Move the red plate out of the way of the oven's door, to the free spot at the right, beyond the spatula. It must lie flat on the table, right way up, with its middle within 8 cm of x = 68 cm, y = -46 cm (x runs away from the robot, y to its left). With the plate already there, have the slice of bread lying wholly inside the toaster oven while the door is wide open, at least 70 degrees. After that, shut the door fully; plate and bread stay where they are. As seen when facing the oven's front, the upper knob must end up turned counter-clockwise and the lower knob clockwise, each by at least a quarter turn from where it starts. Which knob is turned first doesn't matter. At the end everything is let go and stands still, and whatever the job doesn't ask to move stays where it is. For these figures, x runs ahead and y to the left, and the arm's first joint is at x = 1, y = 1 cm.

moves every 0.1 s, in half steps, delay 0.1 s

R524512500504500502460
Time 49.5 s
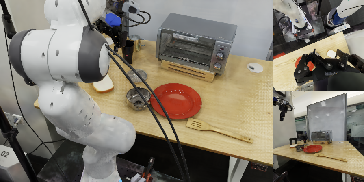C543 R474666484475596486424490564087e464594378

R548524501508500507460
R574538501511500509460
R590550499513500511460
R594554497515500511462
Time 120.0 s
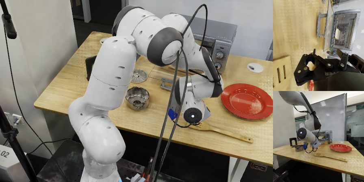C543 R573739506519545587510411544087e512608421

R500492500
R500492502
R498494500
R498496500
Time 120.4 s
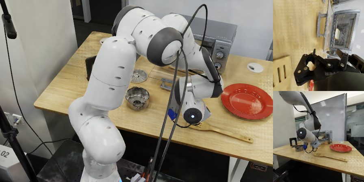C543 R574739506519545587510411544087e512607421

hold
hold
R500520504498500502460
R501538510498500502460
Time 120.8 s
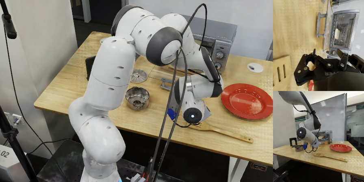C543 R573738506519545587509411544086e511607421

R503558514498500502460
R507574519498498502460
R512580529498498502460
R521578538498498500460
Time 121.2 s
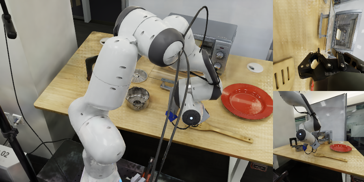C543 R572744506519546587510411545048e514610422

R528562550498498500460
R530546560498498500461
R531530566500500500471
R533522567498500500480
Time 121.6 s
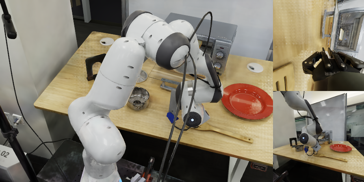C543 R574748510518545587510411544015e518614425

R526498552500500500489
R521476538500500500500
R518450529504502500500
R520422532508502501500
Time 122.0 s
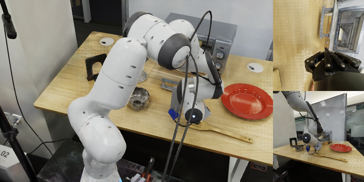C543 R576747515519544588509410544000e518615427

R523398538510502501500
R525380546514500499500
R524374556514500499500
R522378562514498499500
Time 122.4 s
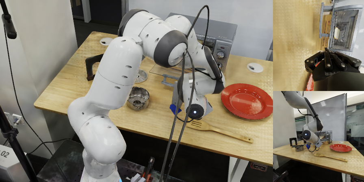C543 R578738517520542589509409541000e515612425

R521388568514498499500
R523400572514498499500
R526414578512496501500
R528426582510496501500
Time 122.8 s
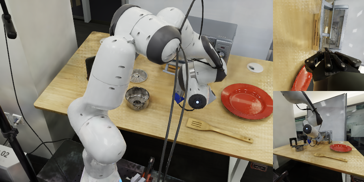C543 R581721524521534592506406533000e510607422

R532438589510498503500
R533446593508498503500
R537458597508498503500
R541468601508498503500
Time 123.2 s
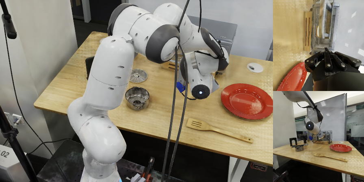C543 R585710533521528594505404527000e509607423

R534488583
R534502579504500502500
R533510573
R533514571502500504500
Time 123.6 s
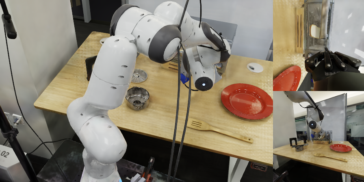C543 R588705542521524595503403524000e511609425

R530516562
R528520556
R526524550500502504500
R525526546
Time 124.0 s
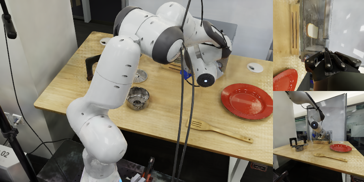C543 R590704548520522596503402522000e513612428

R523526544
R521526542
R521526542500502506500
R521526540
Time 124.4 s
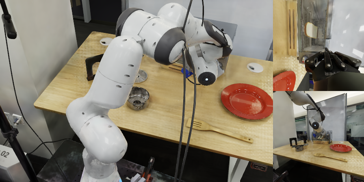C543 R592704550520521596502402521000e514613429

R518526533
R516528527
R514528523498502506500
R513526521498502504500
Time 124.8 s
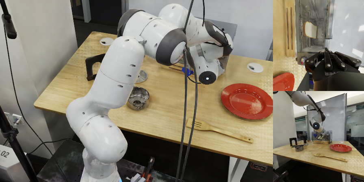C543 R593704553520520596503402520000e515615430

R511526521496502504500
R511526519496502504500
R509524517
R507518513
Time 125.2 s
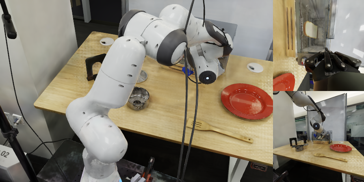C543 R593706554520521596504402521000e516616431

R506510506
R504502500
R504498498
R502496496
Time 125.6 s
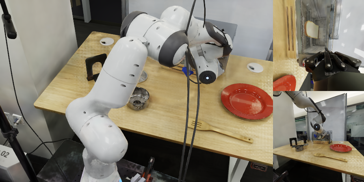C543 R594707556520522595505402521000e517618433

R500496496
R498496496
R496498496
R496498496
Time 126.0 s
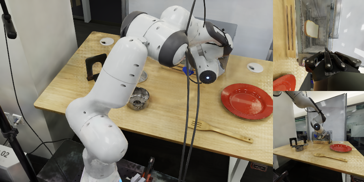C543 R594707555521522595505402521000e517618433

R496498498
R496498498
R496498498
R496498496
R496498496
R496498496
R496498498
R496498498
R496498498
R498498500
R500500504
R501502508
R503502510
R505504514
R509504517
R511504519
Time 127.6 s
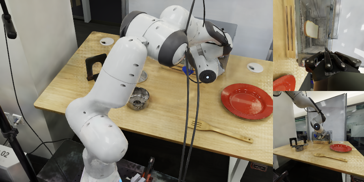C543 R594707556520522595505402521000e517618433

R514504523
R516506525
R516508527
R518510527
R520514530
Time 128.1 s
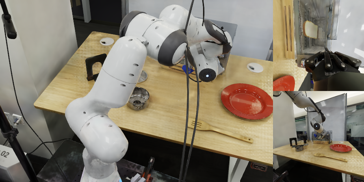C543 R594706557521522595505402521000e517618433

R522514530
R522516532
R520516528
R518516523
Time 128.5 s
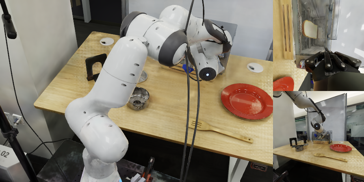C543 R595706559521522595505402521000e517619434

R517516519
R515514517
R513514515
R500500500
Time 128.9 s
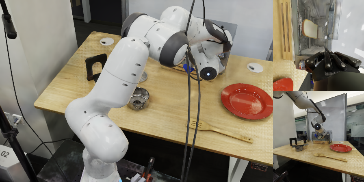C543 R596707560520522595505402521000e518620435

R500500500
hold
hold
R496496478500500500540
R491492455500500500540
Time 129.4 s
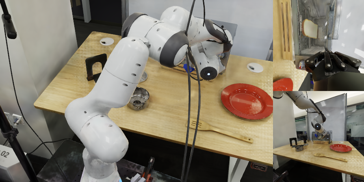C543 R596707560520522595504402522001e518621435

R495508429502506502540
R497522408504510504540
R497518410506510504532
R504528420508514503523
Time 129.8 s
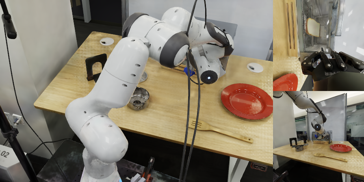C543 R598712553523524594508403523037e519620434

R511538433510516503514
R514542443510518501506
R518548451510518501500
R521548457510516501500
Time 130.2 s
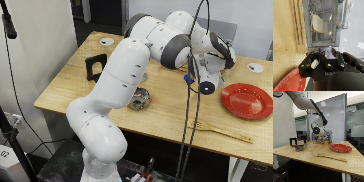C543 R600718546529524593513403521052e520620432

R521542463510516501500
R520534467508514499500
R516522473508512497500
R514512477508510497500
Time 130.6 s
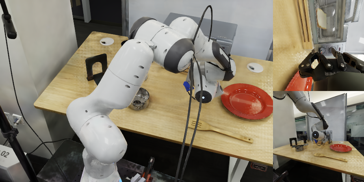C543 R603727542534523591517403518052e523624433

R512506479506508496500
R511504481506508496500
R513502481506508494500
R513502481506508494500
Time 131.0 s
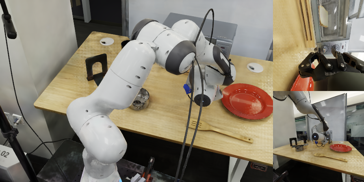C543 R604731540536523590519403517052e524625434

R513504481506508494500
R511500483506508494500
R509496487506506494500
R509490489506506494500
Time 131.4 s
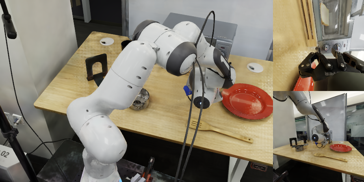C543 R605733539538522590520403516052e525626434

R507488488504506494500
R507486488504506494500
R507486490504504494500
R505488490504502494500
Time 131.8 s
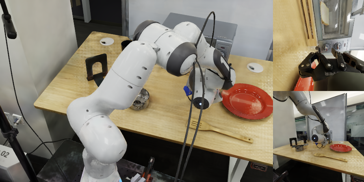C543 R606733539539521590519403515052e525627434

R499492490
R495496492
R492496495
R492496499
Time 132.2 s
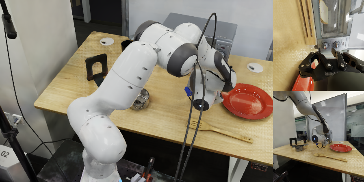C543 R606732537540519590517402513052e526627433

R494494502
R496494500
R498494498
R500496498
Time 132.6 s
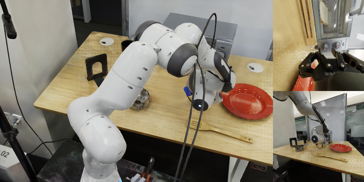C543 R606732538540519590517402513052e526626433

hold
hold
hold
hold
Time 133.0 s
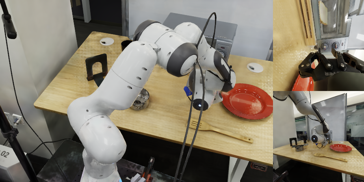C543 R606731538540519590517402513052e526626433

hold
R509502515
R514502527
R518502531
R519506540
R519514541
R519520543
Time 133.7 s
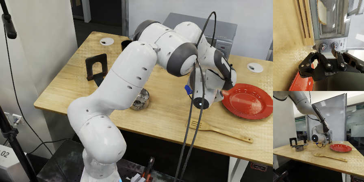C543 R607729539540518590516402512052e526626433

R519524540
R519524538
R519524536
R519524536498502506500
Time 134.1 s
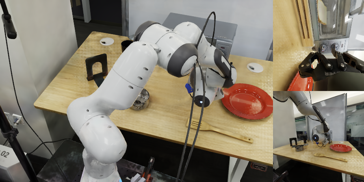C543 R608729542540518590515402513052e526628434

R519524536498502506500
R516522531e515532513
R514520527e515530509
R513520521
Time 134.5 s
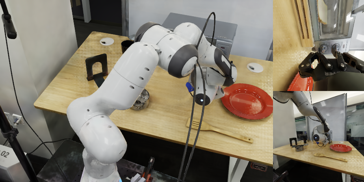C543 R609730545540519590516402513052e527630435

R515518517
R515518513
R515518513
R513516511
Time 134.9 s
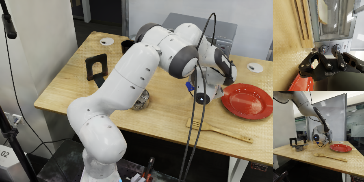C543 R609731546540520589517402514052e527631436

R509510509
R506506506
hold
hold
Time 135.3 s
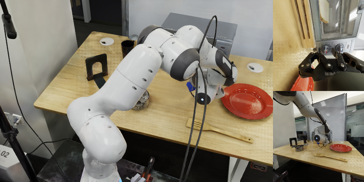C543 R611733547541520589518403513052e529633436

R496496500
R494496498
R494498498
R494498498
R494498498
R494498498
R494498498
R494498498
R496498498
R496498498
R496498498
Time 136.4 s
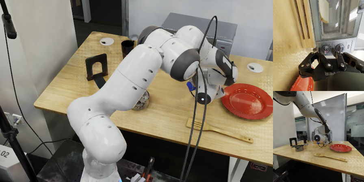C543 R611733547540520589518403513052e529633436

R496498496
R496496498
R498496498
R498496498500500500460
R500498498500500500460
R500500498500500500460
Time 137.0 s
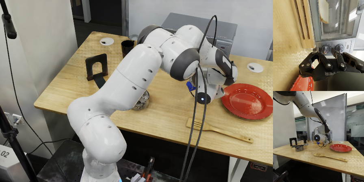C543 R610732547540520589518403514045e528633436

R500502500500500500460
R502502500500500500469
R502500500500500500479
R502500500502500498487
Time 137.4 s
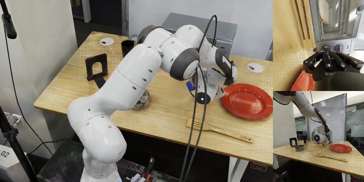C543 R610733547540520589518403514013e528633436

R502500500502500498487
R502500500502500498487
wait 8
R502500500502500500490e500502500
R502500500504502504490e500502500
R502500500507504511490e500502500
R502500500511504519490e500502500
R502500500514506527490e500502500
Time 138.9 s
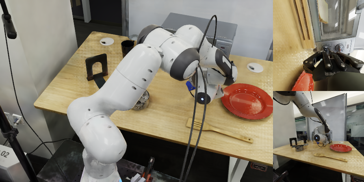C543 R610733547540520589521403512012e528633436

R502500500518508533490e500502500
R502500500519510540490e500502500
R502500500523510546490e500502500
R502500500524512552490e500502500
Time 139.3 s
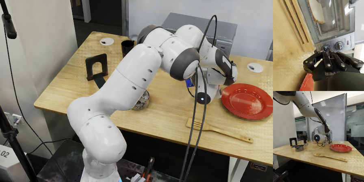C543 R610732547540520589541409502012e528632436

R500500500526512556490e500502500
R500500500528514560490e500502500
R500500502529514564490e500502500
R500502502531514566490e500502500
